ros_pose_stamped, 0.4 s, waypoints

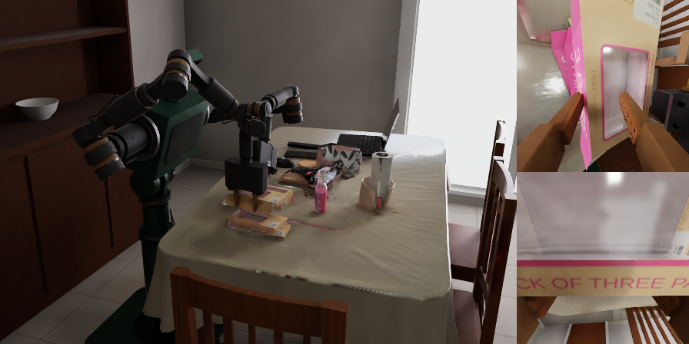R 364 -143 103, 0 0 -100, 98 -18 0, 60. L 382 -53 133, 10 -50 -86, -17 -86 48, 32. Camera 961 -1679 819, -32 88 -34, 94 34 0
right_pose: {position: {x: 0.3637, y: -0.1434, z: 0.1031}, orientation: {x: -0.768, y: -0.641, z: 0.002, w: 0.001}}
right_gripper: {position: 0.0595}
left_pose: {position: {x: 0.3817, y: -0.0528, z: 0.1331}, orientation: {x: 0.962, y: -0.069, z: 0.070, w: 0.254}}
left_gripper: {position: 0.0323}

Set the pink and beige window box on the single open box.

right_pose: {position: {x: 0.3646, y: -0.1165, z: 0.1031}, orientation: {x: -0.766, y: -0.643, z: -0.001, w: 0.004}}
left_pose: {position: {x: 0.3796, y: -0.0323, z: 0.1331}, orientation: {x: 0.960, y: -0.064, z: 0.078, w: 0.262}}
left_gripper: {position: 0.0320}
